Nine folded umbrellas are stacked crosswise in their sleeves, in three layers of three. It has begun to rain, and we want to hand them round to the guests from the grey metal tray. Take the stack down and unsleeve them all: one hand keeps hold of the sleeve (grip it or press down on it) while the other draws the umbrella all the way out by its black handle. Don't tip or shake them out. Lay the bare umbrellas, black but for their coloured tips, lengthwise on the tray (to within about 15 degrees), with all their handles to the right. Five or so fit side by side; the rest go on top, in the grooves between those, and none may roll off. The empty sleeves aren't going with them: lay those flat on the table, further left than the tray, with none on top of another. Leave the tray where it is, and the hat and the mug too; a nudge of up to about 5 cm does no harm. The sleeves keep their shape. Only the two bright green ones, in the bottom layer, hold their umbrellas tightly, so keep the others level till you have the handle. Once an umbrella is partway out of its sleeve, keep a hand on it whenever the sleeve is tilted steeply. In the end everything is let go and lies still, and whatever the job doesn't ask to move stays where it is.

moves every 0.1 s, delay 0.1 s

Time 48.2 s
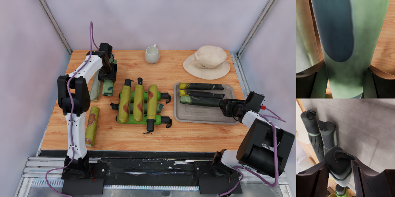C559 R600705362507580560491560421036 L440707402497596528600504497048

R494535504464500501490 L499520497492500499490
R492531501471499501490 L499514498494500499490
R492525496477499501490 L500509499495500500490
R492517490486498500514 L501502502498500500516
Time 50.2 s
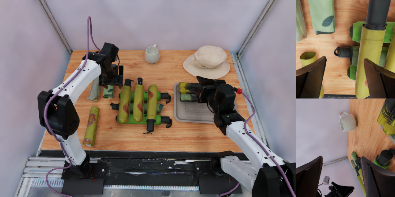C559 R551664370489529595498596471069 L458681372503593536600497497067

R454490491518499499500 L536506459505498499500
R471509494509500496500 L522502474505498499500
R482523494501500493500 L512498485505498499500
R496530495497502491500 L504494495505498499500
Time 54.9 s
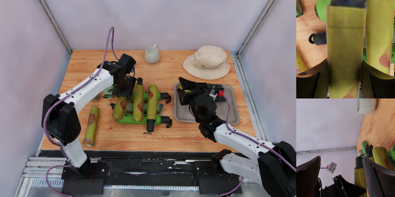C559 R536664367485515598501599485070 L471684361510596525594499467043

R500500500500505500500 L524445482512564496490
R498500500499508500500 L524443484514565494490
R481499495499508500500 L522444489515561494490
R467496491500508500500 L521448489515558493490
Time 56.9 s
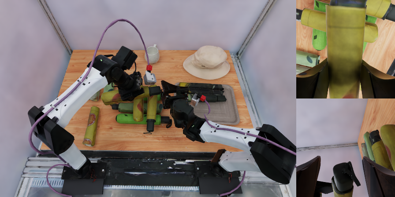C559 R516663362487515598501599485070 L481664351538591514519507402043

L500508502
L500508502
L500507502
L500507502
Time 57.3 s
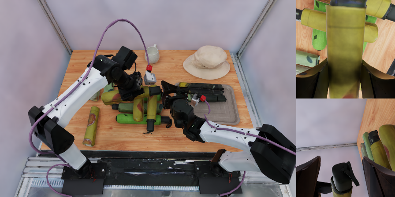C559 R516663362487516598502599484070 L481664351538592513519506402043

L500505501
L500503501
hold
hold
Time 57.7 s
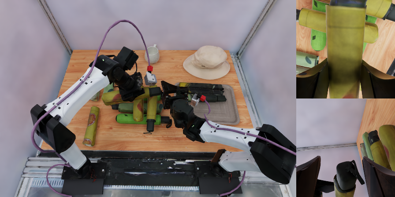C559 R516663362487516598502599484070 L482665352537592512519505402043

hold
R493498501501502503494
R486496501502503505494
R477499500502503505488
R473498498502502506492
R478499497501502505494
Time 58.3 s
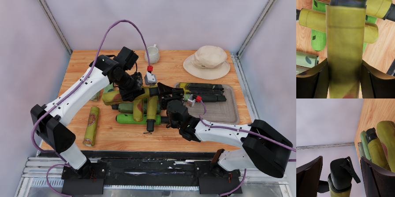C559 R509666362487517598504599483058 L482665352537592512519506402043

R484500497499502503500
R492498497500501502500
R497496499500500502500
R500497499501500502460
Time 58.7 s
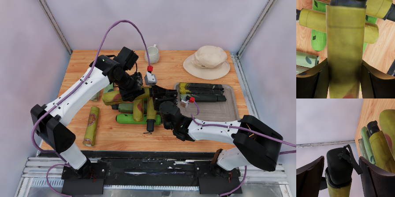C559 R505666361487517598503599483057 L482665352537592512519506402043

R501497500500500502460
R501499500500500501463
R502501499500500500471
R501501499500500500471
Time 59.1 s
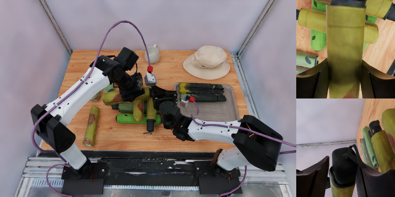C559 R505665362487516598502599484040 L482666352537592512518505402043

R501501499500500500471
R504500499500498500490 L494498498500502499490
R507498500501496500490 L489498495500504499490
R518499502501494500490 L475499489499505499490
R528498502501492500490 L462498482499506500490
R546502506500494498490 L442496476499505501490
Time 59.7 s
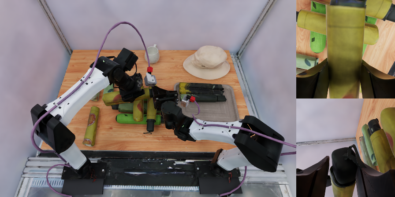C559 R507666361481517597502599483040 L481668351540591510516503401044

R560506510498496496490 L426493473499505503490
R568509512498498495490 L418495473499503504490
R568513511497498493490 L419499472498502505490
R563523503493498492490 L425506480499495504490
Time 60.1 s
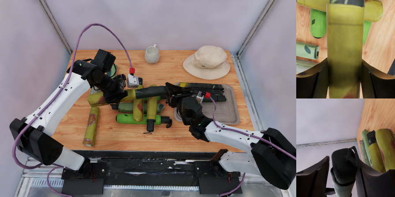C559 R527666366481517597501598482040 L460664349542590514517508402044

R558528496489498492490 L430511490501489503490
R548521483487497498490 L430525492498475502490
R539499478491496507490 L428537494495464501490
R541496472491497507490 L423546494493454499490
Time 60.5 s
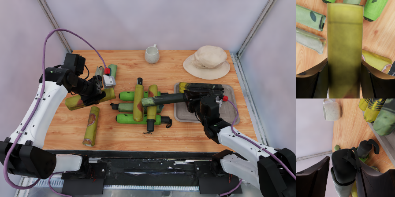C559 R549681362490540591513591462039 L437667349535590528539513409043

R545507468487498507490 L418548494494447497490
R547511468485499505490 L418550493494445495490
R547514469484499504490 L419552491495445493490
R548514475484500504490 L423550491496448492490
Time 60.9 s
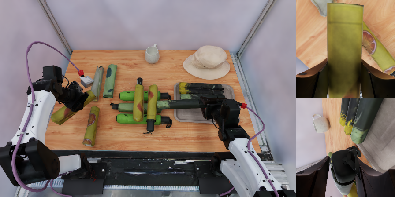C559 R570688351498557582507582444038 L411680348519590540581509442043

R550509482487502503473 L426552492497450492490
R549502496492502502473 L440555490495458492490
R552503506494503498473 L453557488495465492490
R545510513496503496490 L474547487494477493490
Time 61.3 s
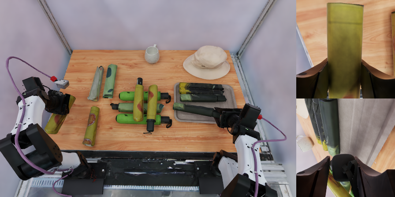C559 R589698343502574567493567426038 L388695348504590544599503487043

R536514517497502496490 L488537486494485493490
R524507516501500494490 L498524487494492495490
R519502513502499492490 L503518487494496495490
R516496509503499491490 L506517486493497495490
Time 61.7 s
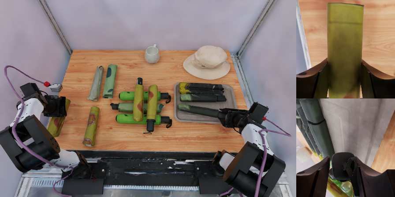C559 R592702345499578563488562423038 L385698348501589545600502494043

R515494508504499491490 L507517485493497495490
R514494507503499491490 L507517485492497494490
R514493507503499491490 L507517485492498495490
R513493507503499491490 L507517485492498495490
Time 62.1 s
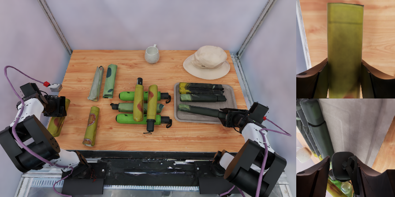C559 R593703346499577563489563423037 L385699348501589545600501495043

R513493507503499491490 L506516485493498495490
R512494506503500492490 L506511487494499496490
R510496505502501494490 L504505491496499497490
R508498503501502496490 L502501496
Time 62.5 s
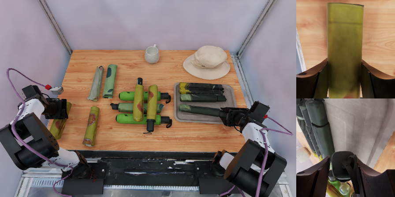C559 R595701347502576565494565424037 L386703344504592539600497497043

R505498502
R502498501
R501498501
R500498501 L499499502
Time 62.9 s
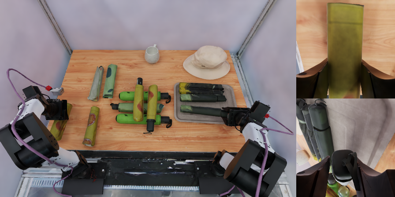C559 R596702347505576564495564424037 L387703344505592538600496497043

R499498501 L499498502
R499498502 L499498502
R499498502 L499498502
R499498502 L499498502
R499498502 L499498502
R499498501 L499498502
R499498501 L499499502
R504500511504502499490 L496503506503501502490
R509501521506504497490 L493508510504501503490
R509511533507503497490 L493518509504501503490
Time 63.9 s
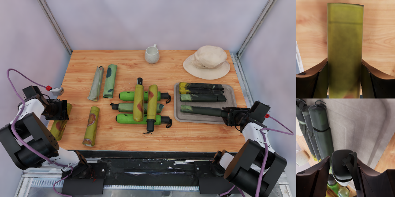C559 R597702348506576565495565424037 L386703344504592539600497497044

R508518541507503498490 L495528507503501502490
R501520535505502501490 L500530500501501501490
R498518526502501501490 L502526497500501500490
R494509512501499502514 L502514498500500500516
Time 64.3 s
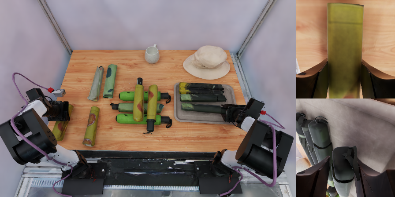C559 R599710356508576565494565425037 L386710345504592539600497497044

R491505503500497502508 L503508497500501499516
R486501486496496504508 L507500491497501498515
R479501471492494508500 L512490485495501496500
R479487464494495507500 L512472486495500496500
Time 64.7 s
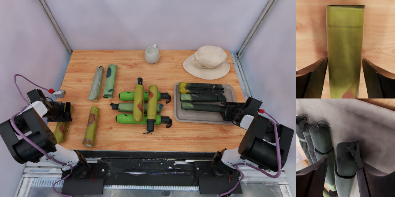C559 R600709357508575565495566425046 L387711344505593537600496497059

R480475462496495506500 L509454490497499498500
R478472476502498505500 L508449501500497501500
R474477490506499504500 L513455504501494503500
R457478504512497505500 L535473501498493502500
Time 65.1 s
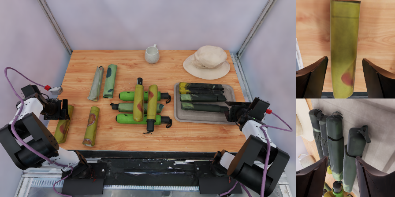C559 R600695354513568572498573432046 L387698344503592538600496500059

R443476511516495506500 L553484499496492500500
R430466516523493507500 L567481505498492501500
R427457519527493507500 L573478507500491501500
R426456520528492508519 L578482508499490501500
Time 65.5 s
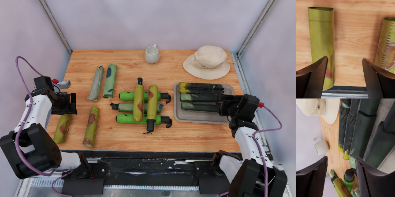C559 R577679363502544590505589456048 L409691348502593537600498501059

R427458519527491509519 L578485508498490501500
R431464516523491509520 L577485512499490501500
R434470514520490508507 L576483516501490501500
R446484509514491506505 L576486516501490502507
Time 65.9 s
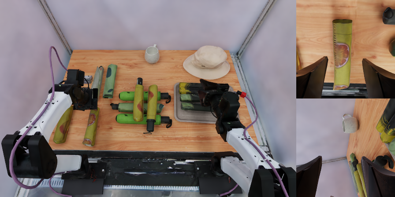C559 R556667369489522597504598478069 L433686351502593537600497500059

R456491507510492505500 L577489515501491502507
R474498503505495503500 L577491515501492502508
R483503500501496502500 L577492516502494501500
R490506497498497501500 L574494516502495501500
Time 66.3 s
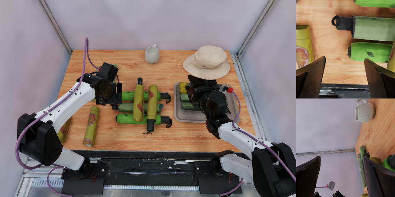C559 R546664372483512598502599488070 L464683356503593537600497500068

R492510496496497500500 L572495515502497500500
R492513496495497500500 L558496513502497501500
R493515495495497499500 L546497510502498501500
R493515495495497499500 L525497506502498502500
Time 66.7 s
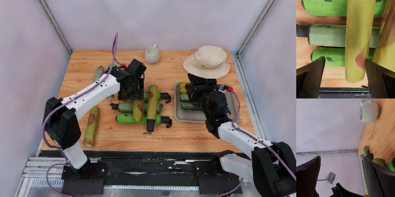C559 R546663373483511598502599489070 L483683360505593537600495499068

R493516495495497499500 L511497503502498502500
R494515495495497499500 L502497501502499503500
R496515496495498499500 L499498500502499503500
R498513497495498499500 L499498500502500503500
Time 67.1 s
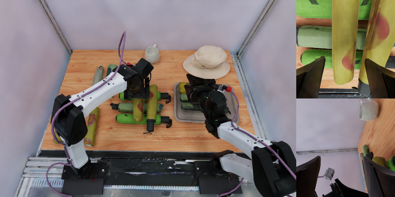C559 R545663372482512598502599488070 L486683361505592538600495501068

R498512497496499499500 L500499500502500503500
R499510497497499499500 L500499500502500503500
R499507498 L500499500502500503500
R500505498
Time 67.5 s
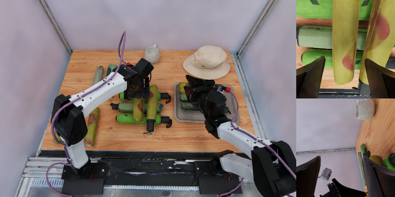C559 R545666372482515597502599485070 L486682361504592538600496501068

hold
hold
hold
hold
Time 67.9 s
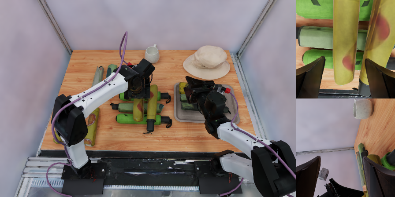C559 R545667371481516597503599484070 L486682361502592540600497501068

hold
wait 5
L504510508501502498500
L508519516502503496500
L507533521502504496500
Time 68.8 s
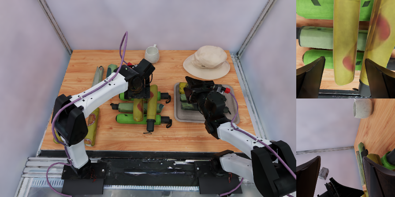C559 R544667371481516597503599484070 L487683362503591540600497501068

L505545522501504497500
L499547517499503498500
L496542515499502499500
L497529511
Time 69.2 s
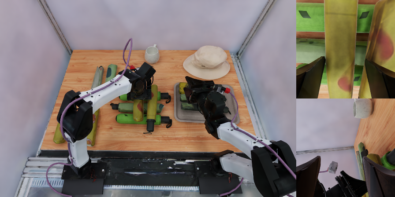C559 R544667371481516597503599484070 L488696366503592539600497500068

L498520508500502499500
L498511503
L497507499499501500500
L496505498
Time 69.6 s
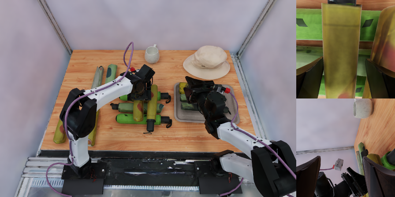C559 R544667371481516597503599484070 L488698368503592540600497499068

L496505498
L496505498499501500460
L496505498499501500460
L497505498499501500466
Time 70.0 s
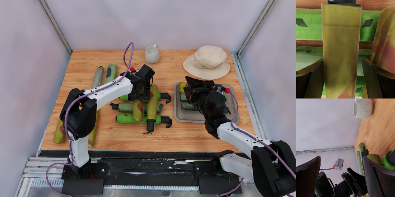C559 R544667371481516597503599485070 L487699368503592540600498499044

L499505498499501499481
L499505498499501499481
L499505499499501499481
L495496492496501502490
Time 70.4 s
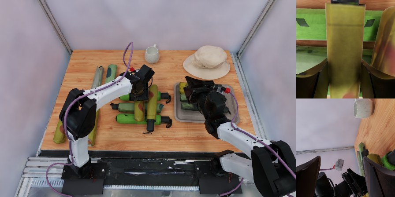C559 R544667371481516597503599485070 L487699368503592540600497499043

L490488486494501504490
L490467483493504504490
L491446481492507504490
L498430484495515502490
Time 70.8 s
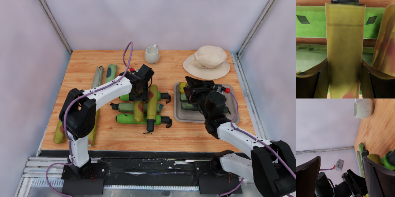C559 R544667371481516597503599485070 L485697364501594534600500497043

L508420493501522498490
L511432491503534498490
L511444485504543498490
L511452482506551499490
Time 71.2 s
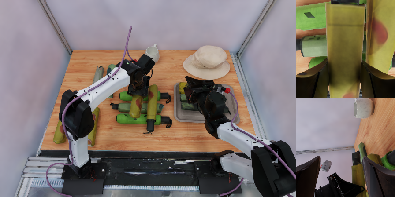C559 R544667371481516597503599485070 L487682364509595531597499475043

L514454483508556497490
R501501500499503500500 L514458481509557497490
R502503500498506500500 L512464479508557498490
R494503496498508500500 L510471479508555499490
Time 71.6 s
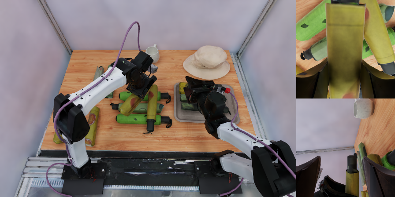C559 R545667371482515597503599485070 L489676359523594525573500432043

R485502491498509500500 L510475481508554499490
R470503484497508501500 L509478482508547498490
R463504481497508501500 L508479483507541497490
R465503483497505501500 L507478486506529497490
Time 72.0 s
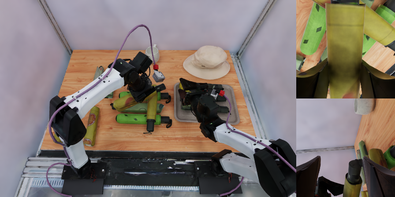C559 R531667365481515597503599485070 L490675355531594515535503406043

R471502489497503501500 L507477489505520496490
R487501499497504501500 L506477491505512495490
R496499504498504501500 L506477492504507495490
R500500505498504501500 L506477492504505495490
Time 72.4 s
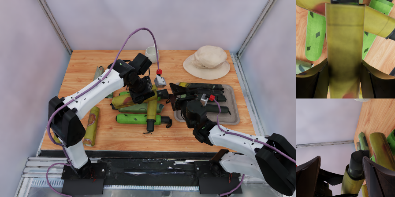C559 R526667362482516597503599485070 L490675354532594512525504403043

R500501504498503500500 L506477493503504495490
R499501504498502500500 L506479494503503495490
R498501503498502500500 L504483496502502496490
R498501503 L503490501502500497490
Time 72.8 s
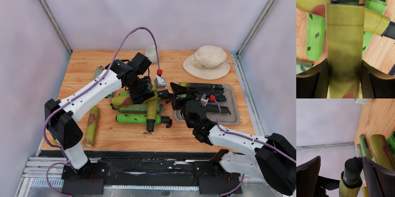C559 R526667363483516597503599484070 L491671351535593513522505402043

R498501502 L503495503
L502499503
L502499503
L502500503
